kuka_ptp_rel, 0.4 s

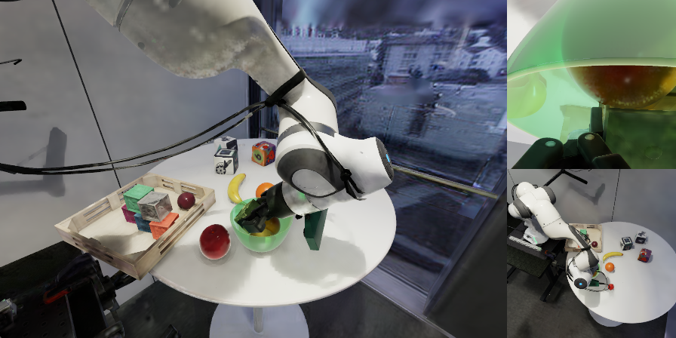R joints -30 40 5 -98 34 102 -156, 540 -97 61, -16 72 -68, -93 -35 -14, 53. Camera 260 -417 429, 60 64 -48, 72 -69 -1

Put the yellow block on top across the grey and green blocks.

PTP_REL {A1 -1.93, A2 -0.10, A3 2.19, A4 -0.11, A5 -1.25, A6 0.34, A7 0.73}
GRIP(13.5)
